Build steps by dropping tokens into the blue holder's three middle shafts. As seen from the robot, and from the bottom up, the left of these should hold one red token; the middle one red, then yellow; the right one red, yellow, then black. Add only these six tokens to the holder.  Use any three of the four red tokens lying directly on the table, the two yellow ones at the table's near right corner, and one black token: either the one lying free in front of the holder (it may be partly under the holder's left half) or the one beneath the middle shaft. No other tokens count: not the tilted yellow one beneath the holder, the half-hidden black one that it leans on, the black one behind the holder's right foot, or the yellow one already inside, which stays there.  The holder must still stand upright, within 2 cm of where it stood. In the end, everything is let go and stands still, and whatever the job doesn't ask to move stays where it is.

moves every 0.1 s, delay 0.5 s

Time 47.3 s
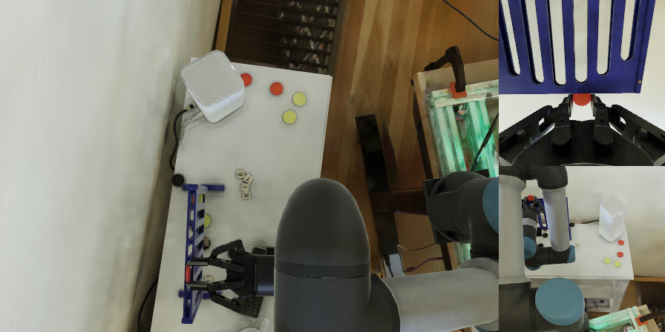C587 R472707212400498503497500400030

hold
hold
hold
R500500500
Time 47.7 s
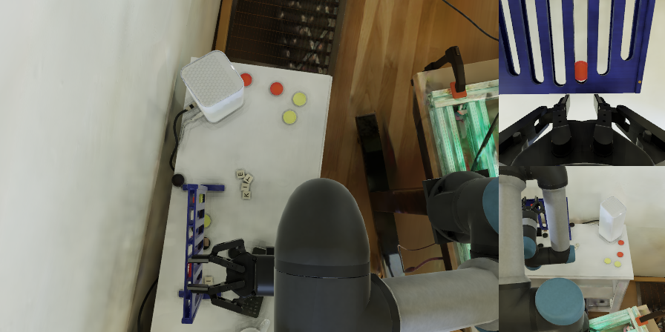C587 R472707212400498503497500400041

hold
hold
hold
R503496500
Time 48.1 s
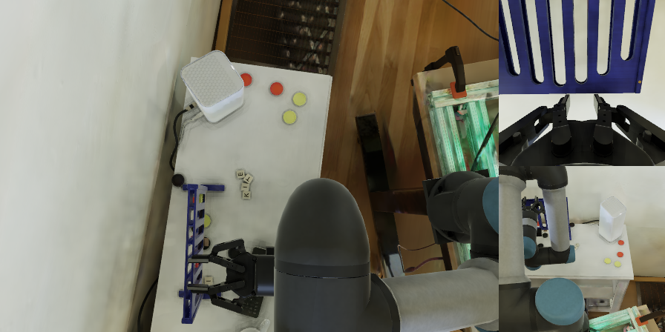C587 R472707212400498503497500400041

R507492500
R513490504500500495500
R519488508500500491500
R524492519500500485500
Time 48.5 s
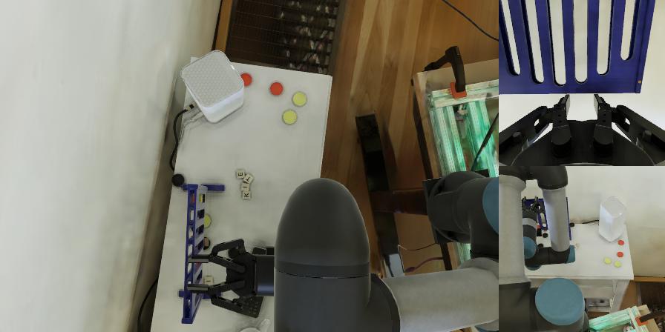C587 R472707212400498503497500400041

R527496529499500481500
R529505543499500475500
R530513554499500472500
R529524565499500468500
R529533573499500466500
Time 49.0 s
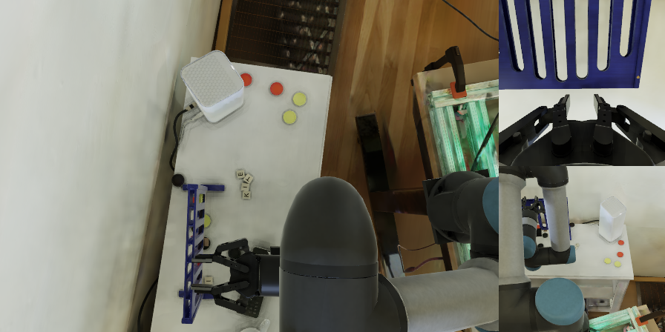C587 R475705213400502503497500400041

R528541578498500464500
R527547581498500464500
R527551582498500464500
R526553582498500465500
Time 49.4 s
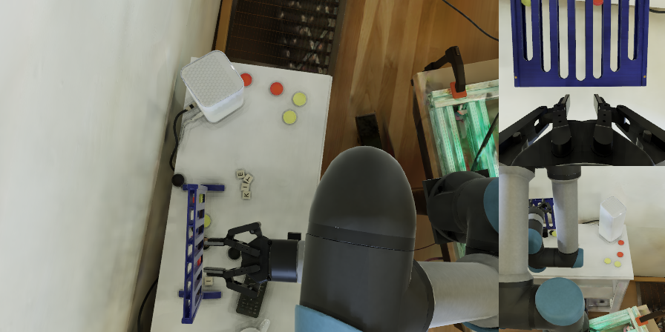C587 R481706222402521503497500400041

R527554582498500465500
R527555582498500465500
R528554582498500465500
R529553583498500465500
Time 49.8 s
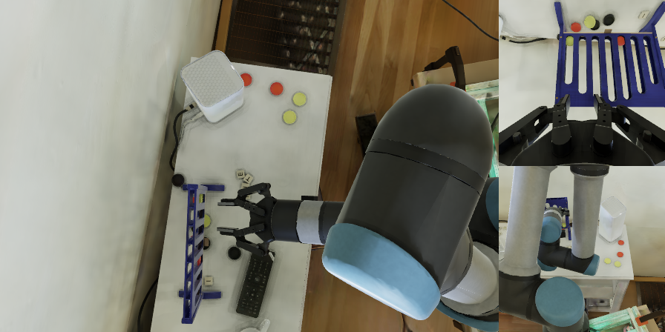C587 R487716241413548503497501400041

R530551584498500465500
R532550585498500466500
R534548586499500466500
R535547587499500466500
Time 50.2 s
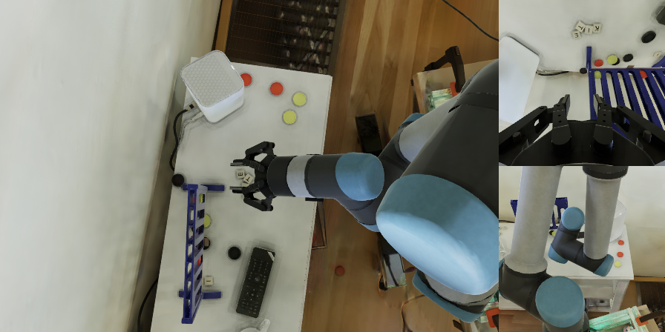C587 R492729261431572503497501400041

R536544583499500468500
R536542580499500469500
R534538570499500473500
R531536561499500476500
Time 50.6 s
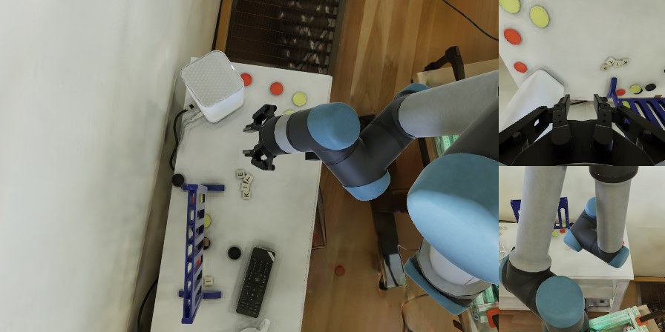C587 R499742281454589502496500400041

R525532546499499482500
R519529533499499486500
R512522521499500491500
R507516512499500495500
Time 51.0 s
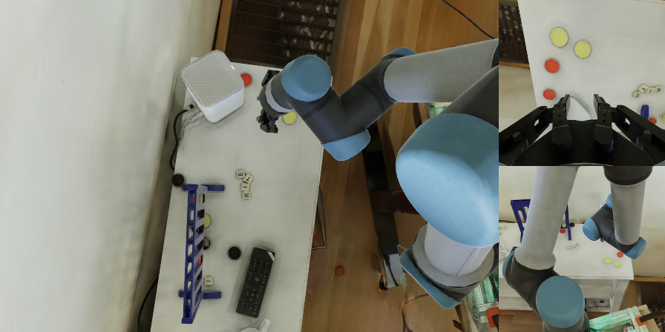C587 R507753300480598501496500400041

R504510507
R502506504
R502504502
R501502502
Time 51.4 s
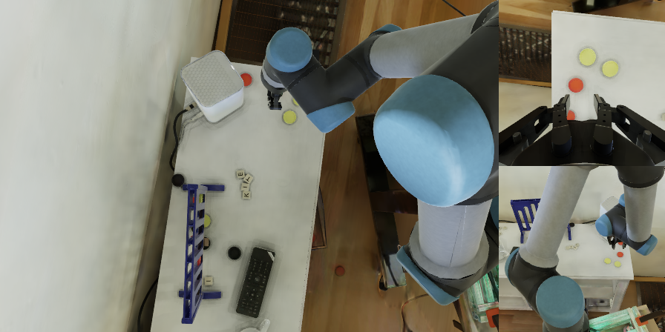C587 R514761312497600500497500400041

R501501501
hold
hold
hold
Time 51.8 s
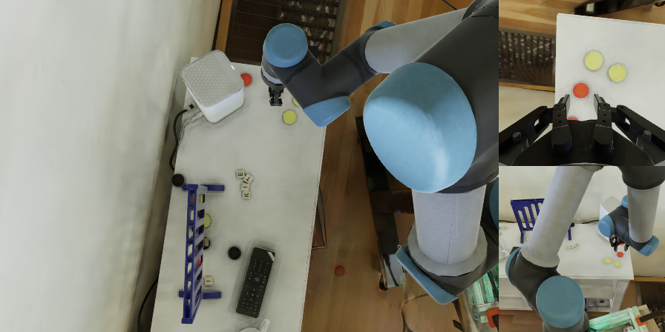C587 R515764315500600500497500400041

hold
R500503500
R501506500
R501510500
R501513500
R501514500
R501514500
R501512500
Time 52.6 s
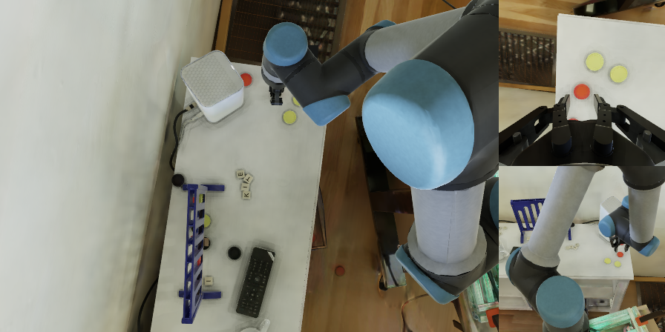C587 R515764315500600500497500400041

R501510500
R500507500
R500505500
R500503500
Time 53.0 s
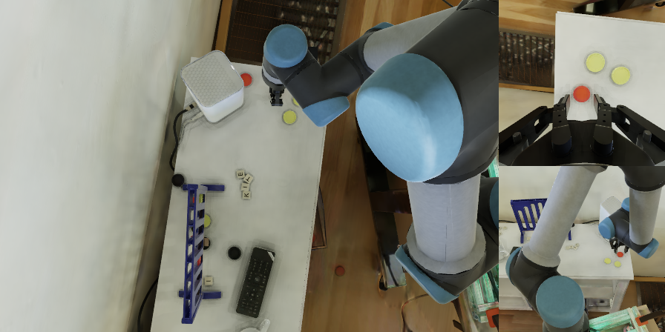C587 R515767315500600499497499400041

hold
hold
hold
hold
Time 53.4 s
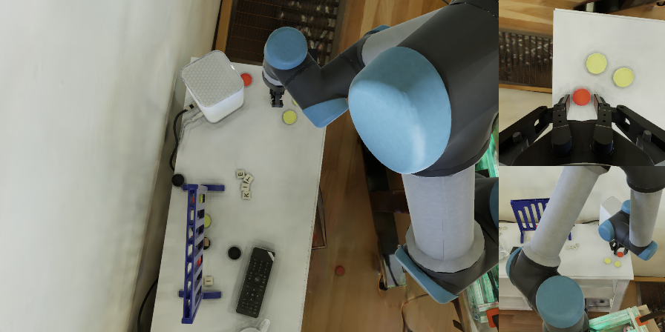C587 R516769315500600499497499400041

R500500500500500500491
R500499500500500500491
R500499500500500500491
hold
R500499500500500500495
hold
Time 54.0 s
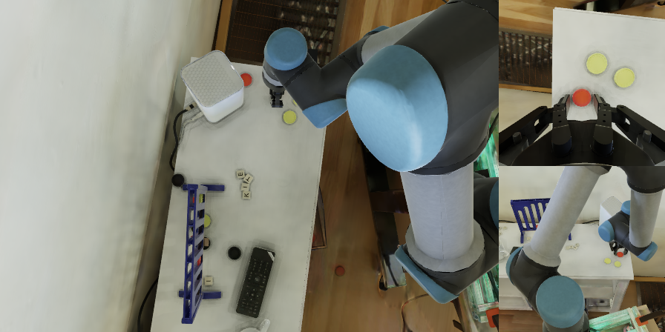C587 R516770315500600500497500400041

hold
R497491496500500504469
R494482492501500508469
R488473480501500514470
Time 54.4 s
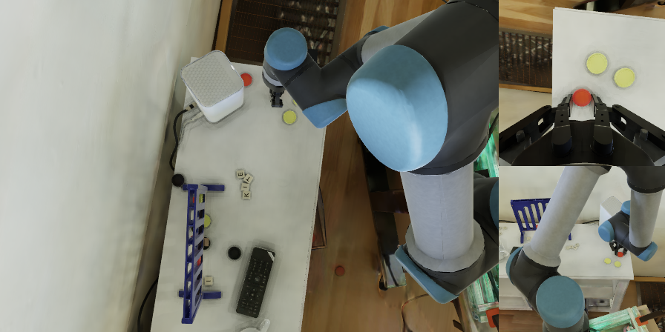C587 R516770315500600500497500400032

R483466470501500518490
R476459455501500523490
R471453444501500527490
R467448434501500530490
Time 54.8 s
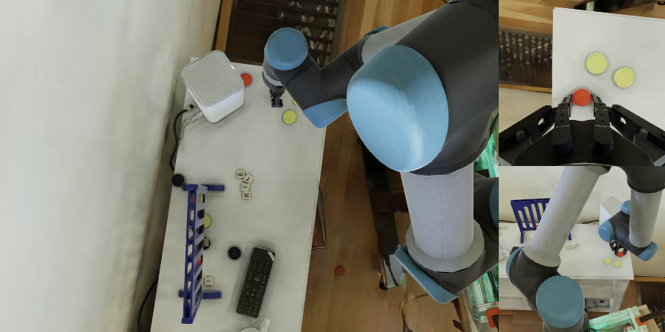C587 R516770315499600500497500400031

R465445427501500532490
R465442423501500533490
R466439421501499534490
R467437420501499534473
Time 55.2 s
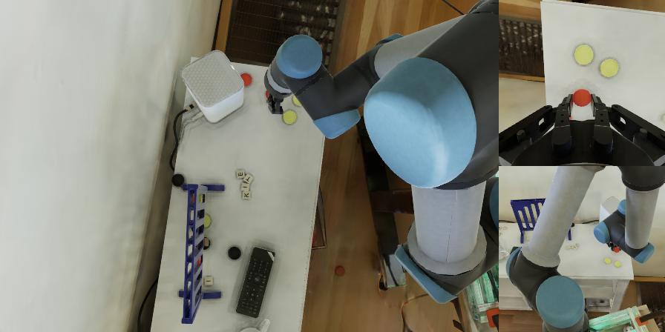C587 R512762308486599500497500400030

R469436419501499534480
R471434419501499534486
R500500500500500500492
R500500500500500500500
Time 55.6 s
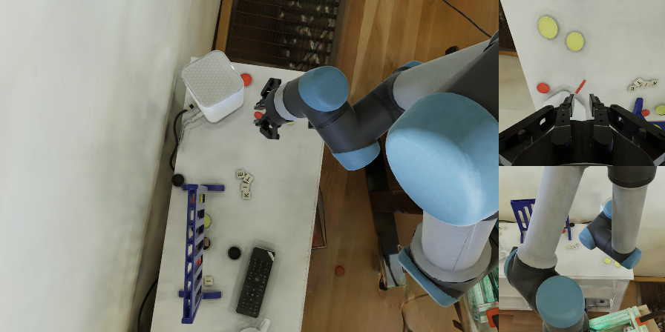C587 R504750292461592502496500400024

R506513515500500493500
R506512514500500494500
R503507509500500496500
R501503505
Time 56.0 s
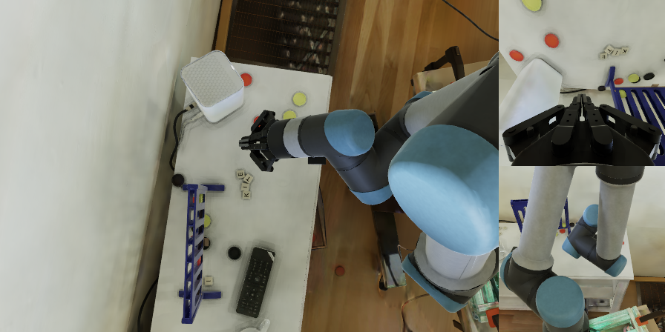C587 R496735274437578503496501400002

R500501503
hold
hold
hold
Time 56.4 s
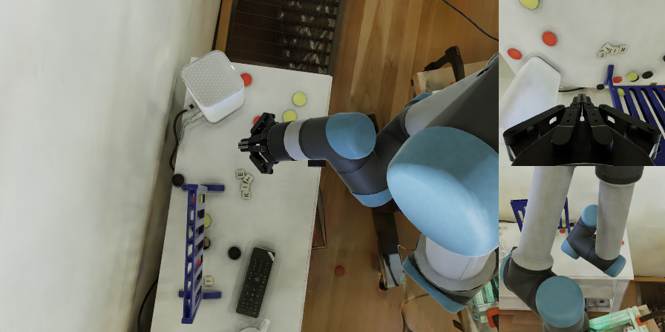C587 R496736276439579503496501400002

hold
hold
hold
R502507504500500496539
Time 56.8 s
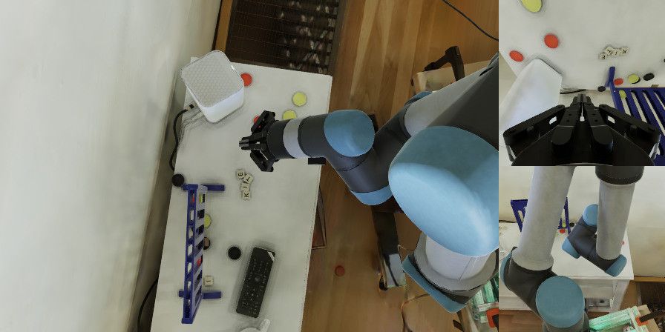C587 R497737276440580503496501400002

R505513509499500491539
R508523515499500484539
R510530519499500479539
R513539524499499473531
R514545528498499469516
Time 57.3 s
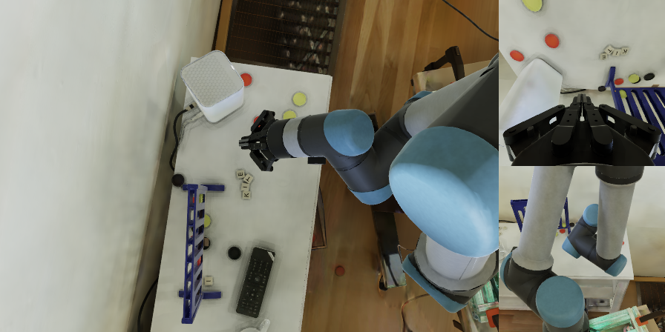C587 R496737276440580503496501400002

R516547530498499467500
R516547530498499466500
R516543528498499468500
R515539525499499470500
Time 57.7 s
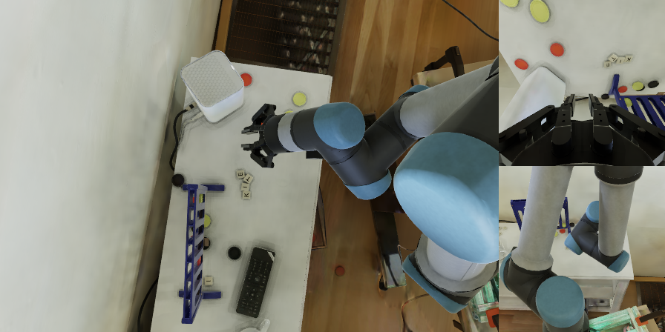C587 R498742280449586503496501400032

R512534519499499476500
R509530514499500481500
R506523508499500487500
R504517504499500492500
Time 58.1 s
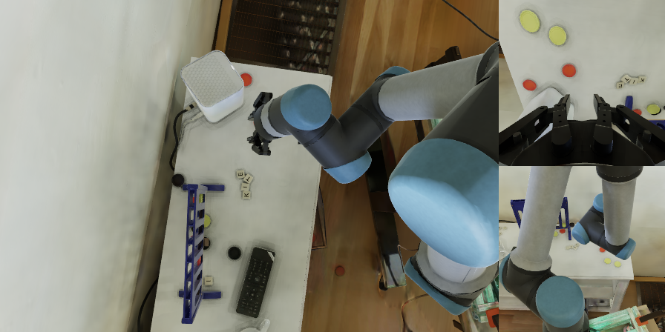C587 R501752287473596501496500400040

R503512501499500495500
R502508500499500497500
R501505499
R501504498
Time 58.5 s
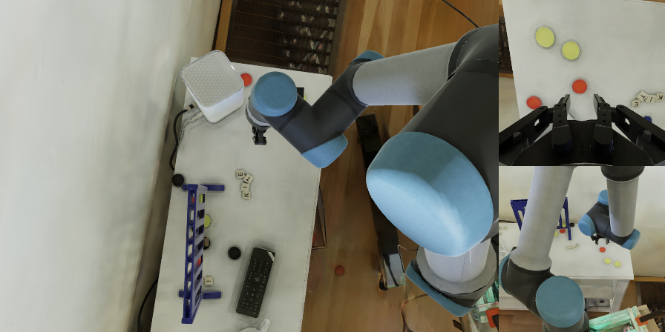C587 R504760293494600501497500400040

R501503498
R501503498
R501502498
R501502498
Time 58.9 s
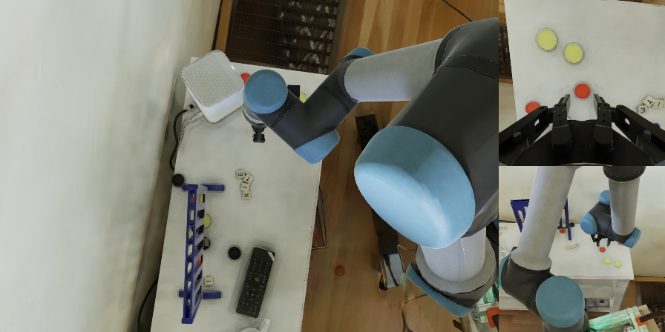C587 R505763294499600500497500400040

hold
hold
hold
hold
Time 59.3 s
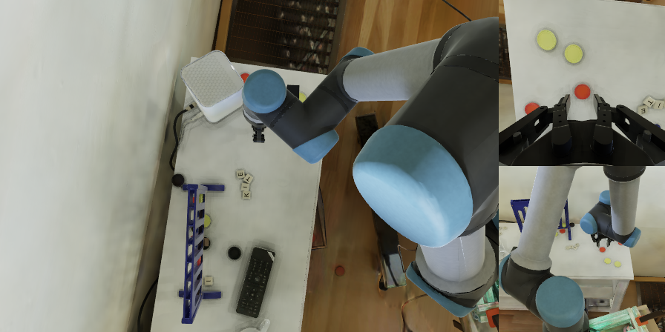C587 R505764294499600500497500400040

hold
R500502500
R500506500
R500509500
R500512500
R500513501
R499513501
R499512501
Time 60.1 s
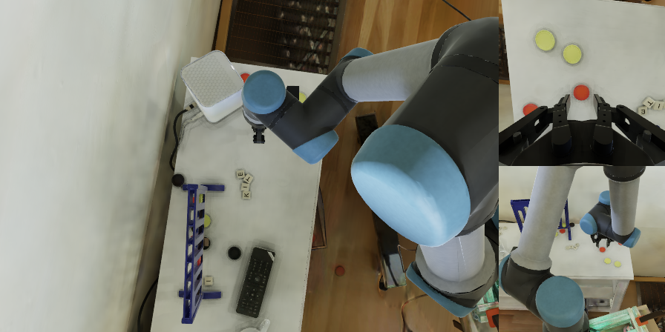C587 R505764294500600499497499400040

R499510501
R499507501
R499505501
R499503501
